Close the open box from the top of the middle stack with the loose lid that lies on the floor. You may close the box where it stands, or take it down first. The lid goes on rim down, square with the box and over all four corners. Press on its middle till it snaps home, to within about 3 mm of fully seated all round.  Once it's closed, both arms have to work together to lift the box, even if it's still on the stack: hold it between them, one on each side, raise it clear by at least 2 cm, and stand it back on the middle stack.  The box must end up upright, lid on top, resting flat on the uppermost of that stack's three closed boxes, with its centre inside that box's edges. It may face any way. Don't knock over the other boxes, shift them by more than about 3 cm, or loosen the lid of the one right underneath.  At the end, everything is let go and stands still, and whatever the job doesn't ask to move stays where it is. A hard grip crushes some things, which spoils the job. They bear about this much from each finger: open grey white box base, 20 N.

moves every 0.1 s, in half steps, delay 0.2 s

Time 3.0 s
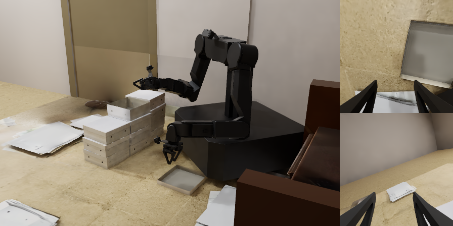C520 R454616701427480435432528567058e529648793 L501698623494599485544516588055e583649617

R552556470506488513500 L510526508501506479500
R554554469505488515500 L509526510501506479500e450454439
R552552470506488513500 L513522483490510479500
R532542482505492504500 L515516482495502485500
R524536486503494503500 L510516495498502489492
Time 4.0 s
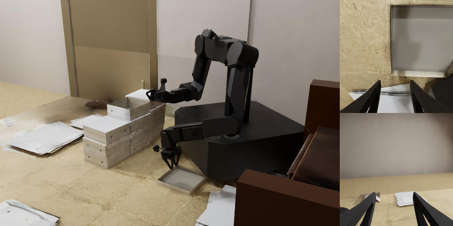C520 R473628689446463424417504556058e534649795 L504707627517598486553503585044e569640607

R519522490 L507508492500500494500
R519526490502496501500 L508508496500500494500e479478482
R519524490501496503500 L503506497498502493500e472472479
R516526491 L504500484494506493500
R511520493 L505502487
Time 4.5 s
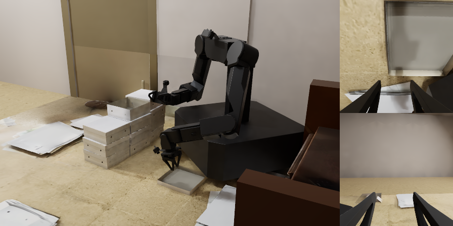C520 R476630688450461422416499554058e534649795 L505709628521597486554500584044e565637605

R508516495 L507504492
R508514495 L507504492
R508514495 L505502491
R508514495 L505502493
R506512496 L502500494
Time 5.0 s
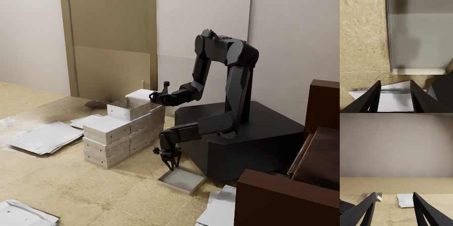C520 R477631687451461422416499554058e534649795 L505709627522596485555501584044e563635604

R503506497
hold
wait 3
L496530494509500512500
L493560489515500523500
L511546483505498510500
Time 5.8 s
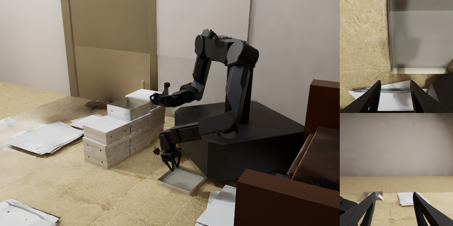C520 R478632687451462422415500553058e535649795 L505710627520597487555500584044e563635603

L520554482505498508492
L507562494513502517492e511504500
L517552489508498507500e506502500
L522548487502500501500
L512544496502500505500
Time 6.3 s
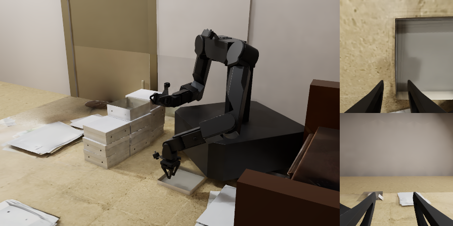C520 R478632687451462421415500553058e535649795 L501721624503600497555501583036e565635602

L513542500501500503500
L511532510
L512530515501502496494
L507528522503504499494
L500526528
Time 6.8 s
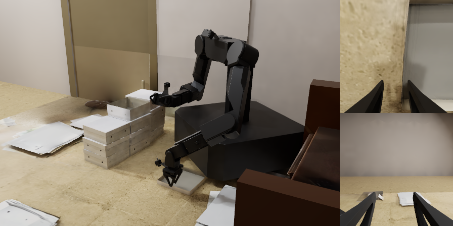C520 R478632687451462422415500553058e535649795 L503728619499600498554502584034e565635602

L499522527
L499520527
L499522527
L499524527
L500524528
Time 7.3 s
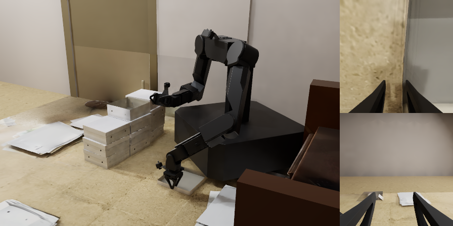C520 R478632687451462422415500553058e535649795 L504731619500600499555501584030e564635603

L498522529
L498522529
L498520529
L499520527
L499520527
L498520529
L500520530
L499510521
L501498515
L500490511
L499484508
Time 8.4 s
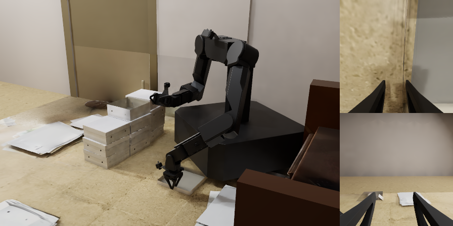C520 R478632687451462422415500553058e535649795 L504731619501600499556501583030e563635603

L499488519
L499494525
L502508529
L502518529
L504520525
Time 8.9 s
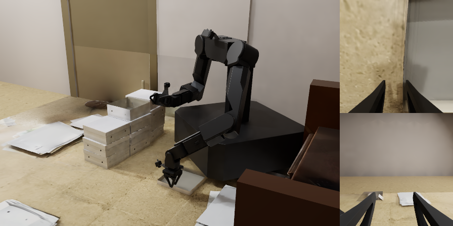C520 R478632687451462421415500553058e535649795 L503729619500600497556502583030e564635603

L504522523
L500524528
L502524530
L502524530
L502524530
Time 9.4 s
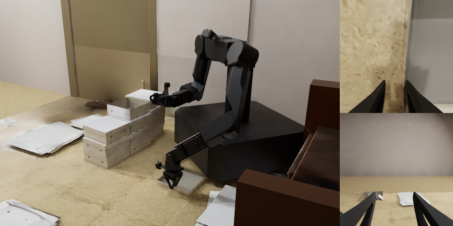C520 R478632687451462421415500553058e535649795 L504731618499600498555502584030e564635603

L502522530
L504522531
L501522532
L504522531
L502520530
L504520531
L502522530
L503508527
L503494522
L503486522502500501506
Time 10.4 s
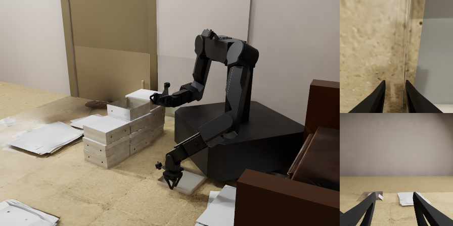C520 R478632687451462421415500553058e535649795 L503731618500600499555501583030e563635603

L501478522504500501506
L502478524
L502480518
L503490520
L504496518
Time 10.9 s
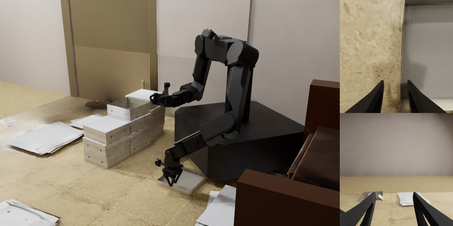C520 R478632687451462421415500553058e535649795 L503727620501600498555502583035e564635603

L505500515
L506502513
L507502511
L505502510
L504502508
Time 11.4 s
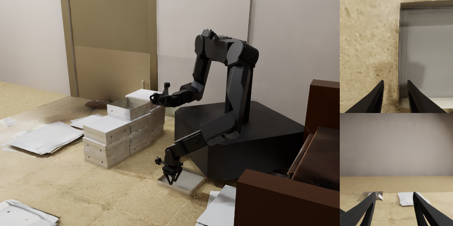C520 R478632687451462421415500553058e535649795 L503726622500600498556501583035e565635602

L501500504
hold
hold
hold
hold
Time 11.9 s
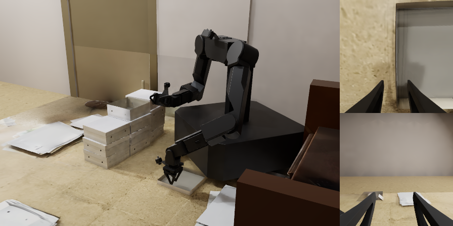C520 R478632687451462421415500553058e535649795 L504726623500600499555501583035e566635603

L499506502
L499512502
L502512501
L504516501
L503520503
L504518501
L501518509
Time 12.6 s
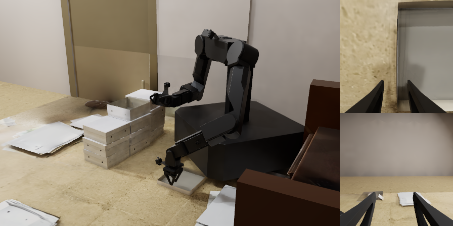C520 R478632687451462421415500553058e535649795 L504727622499600500554501584035e566635603

L497520514
L498518516
L496518516
L494520515
L494516515
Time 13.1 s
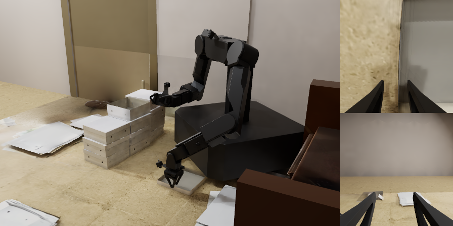C520 R478632687451462421415500553058e535649795 L504730621499600500554501584035e565636603

L494516515
L493518512
L495516513
L493508512
L489502513
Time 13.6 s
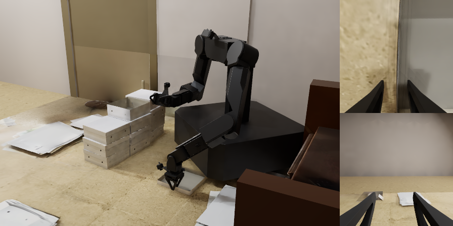C520 R478632687451462421415500553058e535649795 L505734621500600500554500584035e564637605

L489502513
L489502513
L489502513
L490500511
L490498503
L496500499
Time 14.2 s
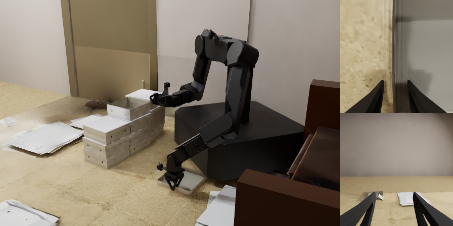C520 R478632687451462421415500553058e535649795 L505735623500600500555500584035e563637606

hold
hold
hold
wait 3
L500500500500500500465
L500500500500500500465
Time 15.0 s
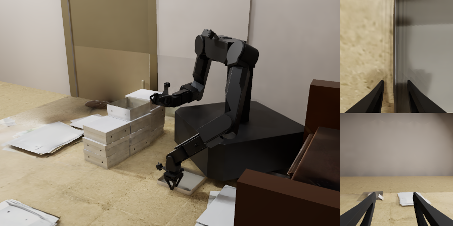C520 R478632687451462421415500553058e535649795 L504735623500600499555500584035e562637606

L500500500500500500480
hold
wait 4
L474490490
L447480481
L447480481
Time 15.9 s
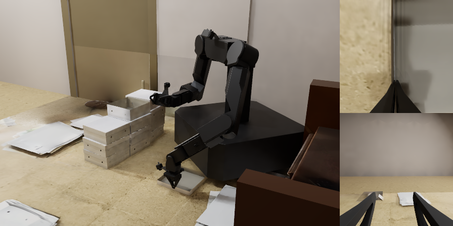C520 R478632687451462421415500553058e535649795 L504735623501600500555500583001e561637606

L446478480
L450480480
L458482480
L456456486507498509500
L461436490513500516500
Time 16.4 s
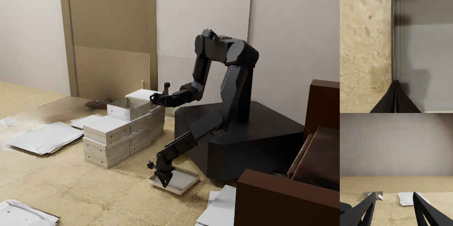C520 R478632687451462421415500553058e535649795 L491729618500600499556501583001e552633607

L454414492518502526500
L450402486521500531500
L453404494521500531500
L454408509522502532500
L454408515524502532500
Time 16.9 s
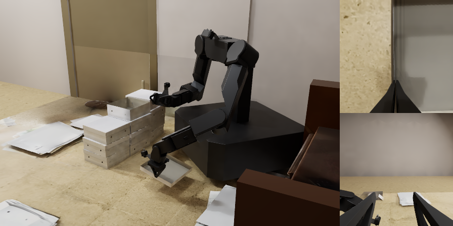C520 R478632687451462421415500553058e535649795 L481714620484598513557498582001e554629602

L459410508522502532500
L462410505522502532500
L462410505522500532500e525496484
L460408505521500531500e521498489
L463410508523502530500
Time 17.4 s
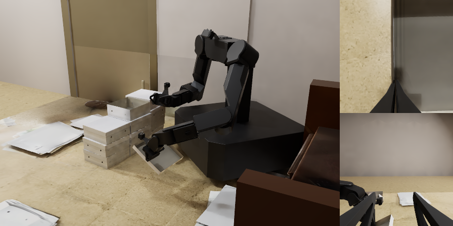C520 R478632687451462421415500553058e535649795 L470697627462587533561496579001e558627597

L469416510524502528500
L464416504521500529500
L460408505522500532500
L457406506522500532500
L459406513522502532500
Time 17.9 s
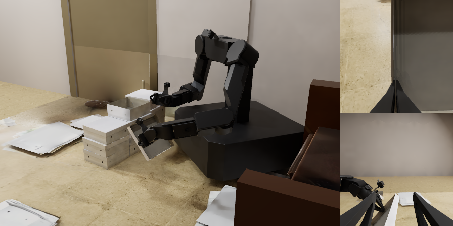C520 R478632687451462421415500553058e535649795 L459675633442563552564496577001e559626596

L458408515523502530500
L456408520525502530500
L455408524525502530500
L457416518524502528500
L457418514524502528500
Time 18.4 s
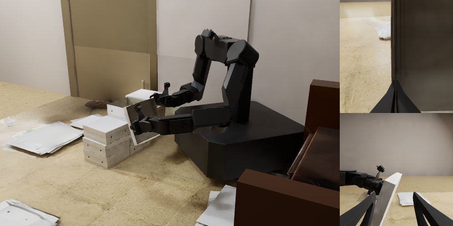C520 R478632687451462421415500553058e535649795 L450655637431537563567498575001e556625597

L455418513523500530500
L456418516524500528500
L474452507513500516500
L489484496
L500500487
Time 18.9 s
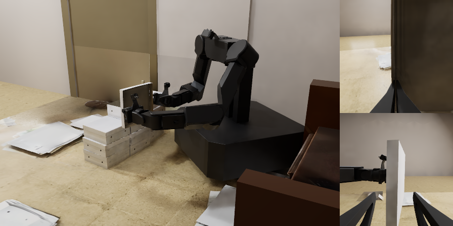C520 R478632687451462421415500553058e535649795 L439633643428502569569500572001e548624601

L500500487
L502498490
L502498490
L502500490
L503500492
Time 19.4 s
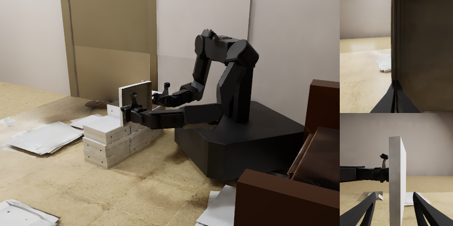C520 R478632687451462421415500553058e535649795 L438632644428500569569500572001e546624602

L501500496
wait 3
R488500481502500501494
R478498466501498503494
R477494464
R476490472
R483496477
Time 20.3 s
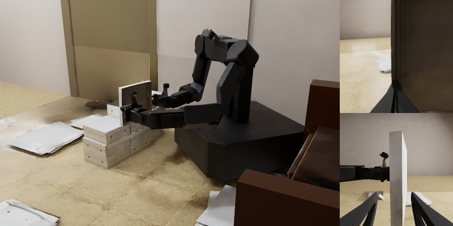C520 R476633683451463421415500553051e533650792 L438632643428500569569501572001e546624602

R485494477
R487492483
R488492485499500502494
R488494485501500503494
R489492483501500503495
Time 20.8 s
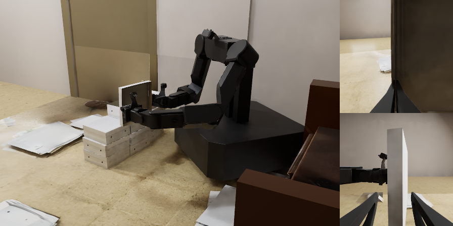C520 R473631679451462421415500553050e529651787 L438632643428500569569501572001e546624602

R488490485
R490490486
R491494490500500500488
R494496493500500500494
R495498496501500503488
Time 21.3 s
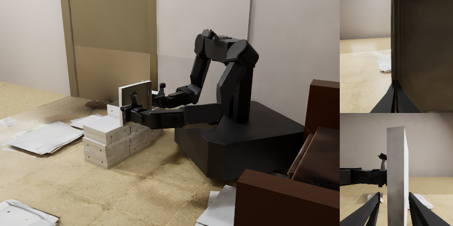C520 R472630676452462421415499552041e528652784 L438632643428500569569501572001e546624602

R497498497501500503488
R495496496500500500488
R497496497500500500488
R498496499499500502494
R498498499499500502488
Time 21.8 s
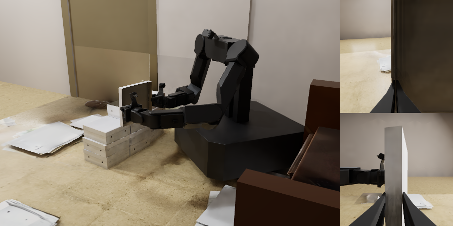C520 R471630676451463421415499553024e527652784 L438632642427500569569501573001e547624601

R498498499500500500494
R498498499500500500494
R500496500500500500494
R500498500500500500504
hold
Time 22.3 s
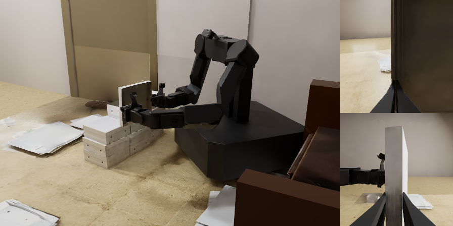C520 R471630676451462421415499553024e527652784 L438632642427500568568501573001e547624601

hold
L501502503500502500520
L501500503500500500520
L498500499500500500514
L499500502
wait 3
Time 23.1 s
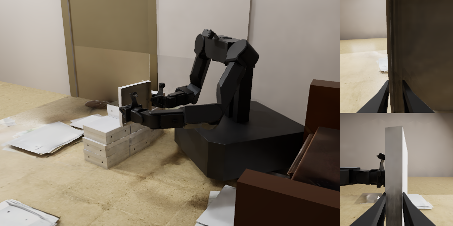C520 R471630675451463421415499553024e527651784 L438632643428499569569501572019e547624601

L508502490
L518500481
R498502516509510510500 L526502471
R495502532517520517500 L531502467
R499498544519522518500 L526500475
R499498549521522518500 L522498487500500500500
R495494549521524518500 L515498499500504500500
R493492549521524518500 L512500507498506499500
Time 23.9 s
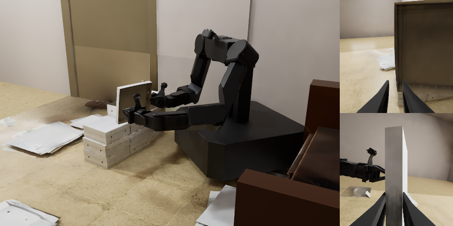C520 R470631680445467423424482562024e529651787 L443633639428501569569501572019e551624599

R495492549522524516500 L507506515496506499500
R494494551524524517500 L504508523496506499500
R494494551522524515500 L503506533498508499500
R492496550523526513500 L501506537496510499500
R494496551523526513500 L499506544498510499496
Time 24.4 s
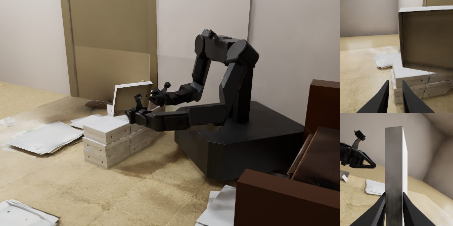C520 R468631690434474430443457570024e533650793 L445635641431503572572500569019e551624599

R494496551523526513500 L495504547498510499500
R493498553524526511500 L496504545498510499500
R491498552524526509500 L496502541498510499500
R493500553525526507500 L496502541498510499500
R493498553525526507500 L494506540496508499500
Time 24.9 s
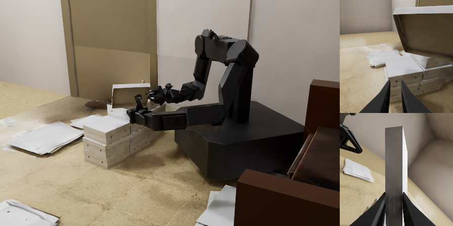C520 R466633701420481442466435568024e537648798 L446638649436507577577500564016e549625601

R493500553524526505500 L494506538496508499495
R491500554524528505500 L494504538498510499495
R493502553525528503500 L493504538498510499500
R493506553525526501500 L492504540498508499500
R493506553525526503500 L494506540498508499500
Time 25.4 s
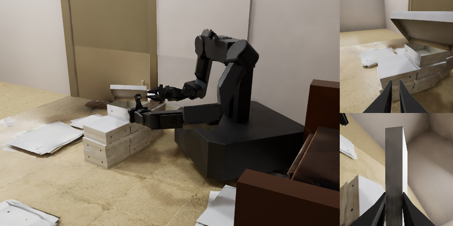C520 R464634712410489459483421558024e540647801 L446641657442510581581501558011e546625603

R493506555523528500500e521498508 L496506539496508499500
R493510553522528497500 L494504538497508497500
R493508553522530497500 L494502538498510499500
R494514551521530495500 L494502540498510499500
R494514551518528496500 L492506540496508499500
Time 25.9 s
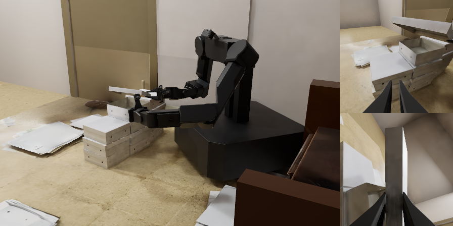C520 R462639726401498484495408538024e544647803 L446644665448514584585501552011e542625606

R495516549519528494500 L494504538498508499500
R495518543515524493500 L495504532499508497500
R496516535512520496500 L495500526
R496510522507512498500 L492498516
R497516520506510496500 L496498518500504500490
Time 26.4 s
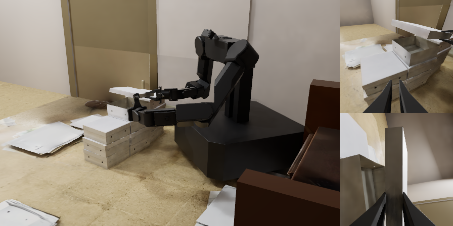C520 R461643735400504505497403524024e546647802 L446646672454516587588500547011e538624609

R495518524508512495500 L495500519500504500490
R495516524508512496500 L493498519
R496516522508510496500 L494496517499504502500
R494516521508510496500 L496496516
R494514523508512496500 L494496515
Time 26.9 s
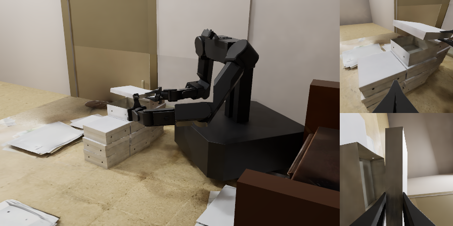C520 R460645739401506515497402518024e547648801 L446647675456517588589500545000e537624611

R494514523508512496500 L496494518500502500500
R494510515504508499500 L496496518
R496506511 L495492513
R497506509 L496492511
R497504509 L495492509
